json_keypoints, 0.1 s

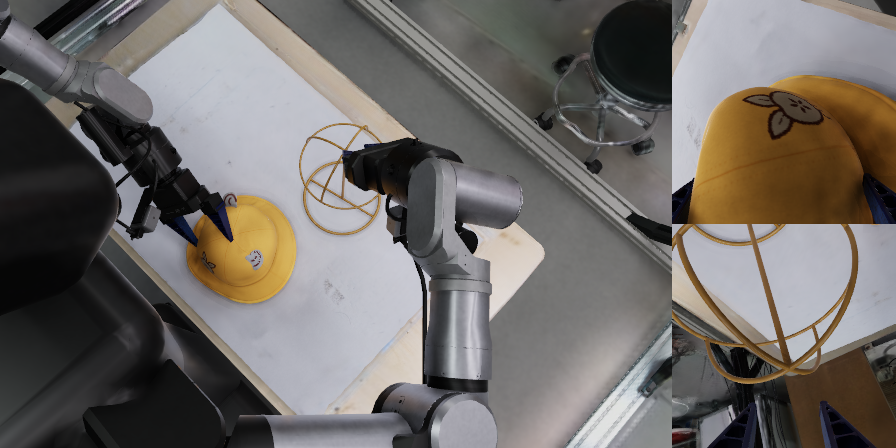R 437 -61 308, 7 58 -81, -89 41 22, 37. L 186 63 100, -17 -79 -58, -52 57 -63, 91. Camera 155 -277 1168, 20 18 -96, 69 -72 1
{"right": {"points": [428.6, -129.7, 406.2, 461.9, -72.2, 302.3, 411.6, -48.9, 314.6]}, "left": {"points": [206.2, 158.6, 170.1, 157.6, 95.1, 64.9, 215.0, 31.5, 135.2]}}

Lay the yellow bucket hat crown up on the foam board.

{"right": {"points": [428.7, -130.6, 405.2, 462.2, -73.5, 301.1, 411.7, -49.9, 313.4]}, "left": {"points": [205.3, 162.0, 167.4, 167.4, 88.1, 73.6, 205.3, 46.6, 118.6]}}
